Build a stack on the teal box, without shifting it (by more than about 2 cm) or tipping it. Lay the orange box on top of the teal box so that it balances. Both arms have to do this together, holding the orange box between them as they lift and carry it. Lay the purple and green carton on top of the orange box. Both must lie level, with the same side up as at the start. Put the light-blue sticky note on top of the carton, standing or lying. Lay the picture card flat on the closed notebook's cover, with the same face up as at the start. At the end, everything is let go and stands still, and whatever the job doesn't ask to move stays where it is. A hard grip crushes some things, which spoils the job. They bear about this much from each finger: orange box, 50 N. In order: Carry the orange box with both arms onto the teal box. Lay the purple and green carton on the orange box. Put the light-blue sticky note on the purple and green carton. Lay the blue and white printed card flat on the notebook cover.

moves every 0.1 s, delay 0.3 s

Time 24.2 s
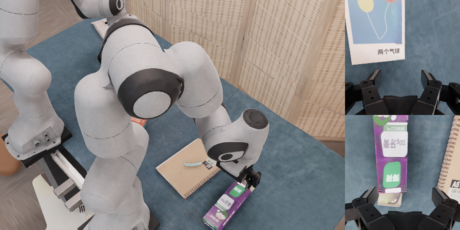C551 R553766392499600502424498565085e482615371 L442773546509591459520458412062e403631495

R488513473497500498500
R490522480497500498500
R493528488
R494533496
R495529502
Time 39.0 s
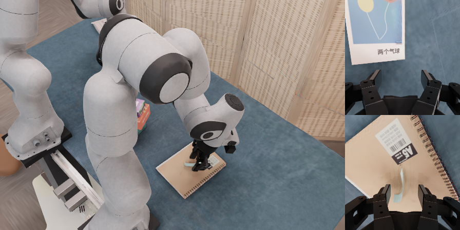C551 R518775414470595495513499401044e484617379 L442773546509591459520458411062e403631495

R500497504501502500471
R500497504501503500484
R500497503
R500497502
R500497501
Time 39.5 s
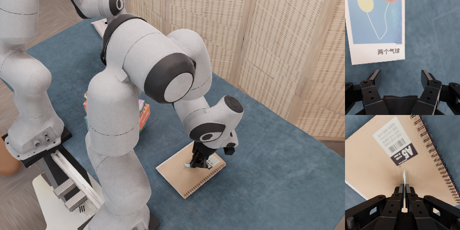C551 R518776413469595495513499401003e486618380 L442773546509591459520458411062e403631495

R499498500
R499498500
R499498500
R499498500
R499498500
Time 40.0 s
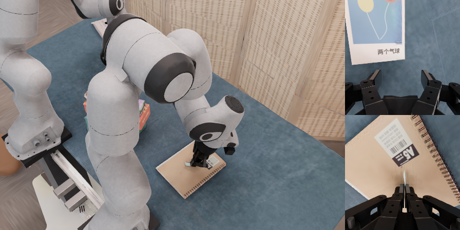C551 R518775414469595497511500401001e485617380 L442773546509591459520458411062e403631495

R499487499
R498476499
R498466499
R499460499
R499469497
R499481496
R498493494
R496501492
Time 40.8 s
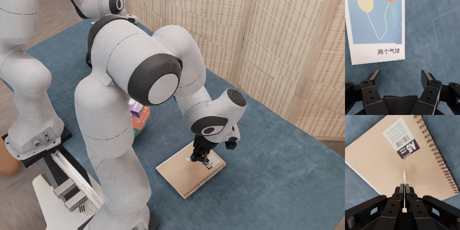C551 R518767416468595498512501401001e479615376 L442773546509591459520458411062e403631495

R496504492
R496504493
R498503494
R500502496
R502501497
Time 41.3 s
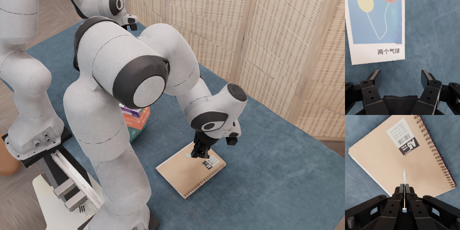C551 R518763416469595498511502401001e473614373 L442773546509591459520458411062e403631495

R503501498
R503501498
R503501498
R503501499
R502501499
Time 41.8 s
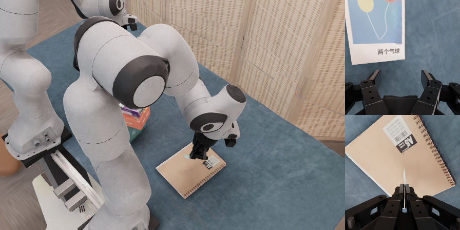C551 R517764415469595497510501401001e473614373 L442773546509591459520458411062e403631495

R502501500
hold
hold
hold
hold
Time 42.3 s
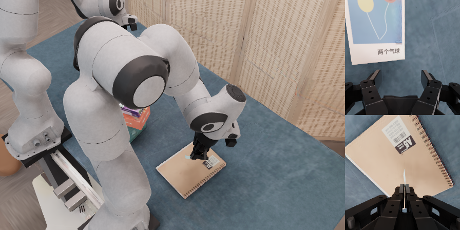C551 R518764414469595497511500401001e472614373 L442773546509591459520458411062e403631495

R495494503500499500499
R491488506500498500499
R478472514500495500499
R466456521500493500499
R454438530500491499499
R447427535501491499499
R443421537502491498499
R441421538503491499499
R439425538504491500499
R438430539504491501499
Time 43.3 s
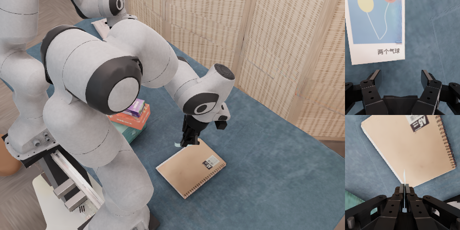C551 R507749421469595491520497402001e458614366 L442773546509591459520458411062e403631495

R433444542504491502499
R429457544503491503499
R422476548503490504499
R417489550502490504499
R415499549501490505499
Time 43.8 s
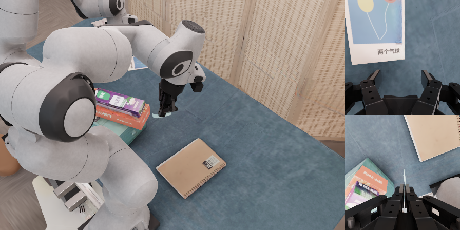C551 R488725434474596488532497405001e440618351 L442773546509591459520458411062e403631495

R417505550501491505499
R429511545501492506499
R441516539500494507499e528488535
R458518528500496508499e526490532
R471519519500498508499
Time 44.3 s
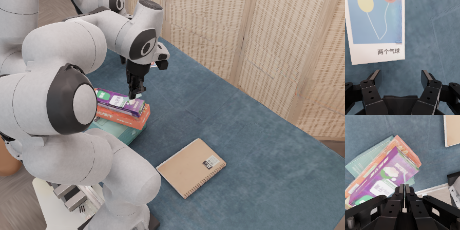C551 R462722448478597487543497410001e440618351 L442773546509591459520458411062e403631495

R479514513500500507499
R483508509500500506499
R483502507500500505499
R484498507501500504499
R484496507501500504499
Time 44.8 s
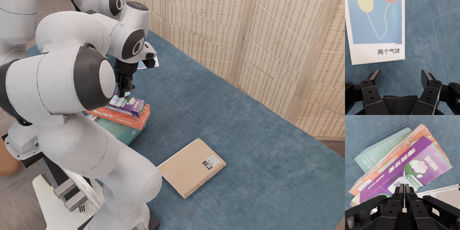C551 R453730455477596485547498412001e446615359 L442773546509591459520458411062e403631495

R484496507501500504499
R484496506501500504499
R485497505501500504499
R489498503500500503499
R494499501
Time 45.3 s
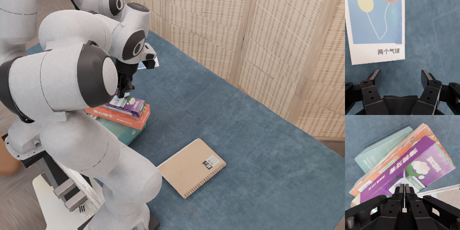C551 R452730456476596485547498412001e447615360 L442773546509591459520458411062e403631495

R497500500
hold
hold
hold
hold
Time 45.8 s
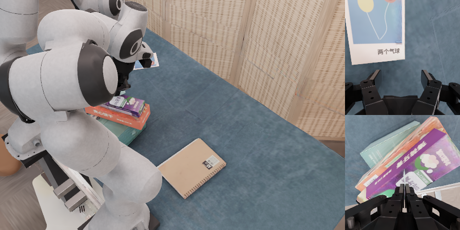C551 R449730457473595486547500412001e447615361 L442773546509591459520458411062e403631495

hold
hold
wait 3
R502499500500500500539
R502499500500500500539
R502499500501500500539
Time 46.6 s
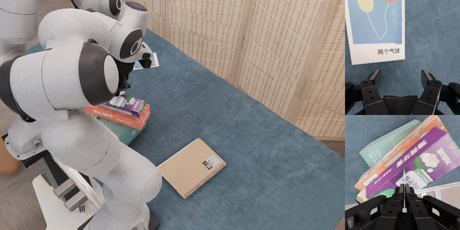C551 R449730457473595485547500412001e447615361 L442773546509591459520458411062e403631495

R502500500501500500527
R501500500500500500516
hold
hold
hold
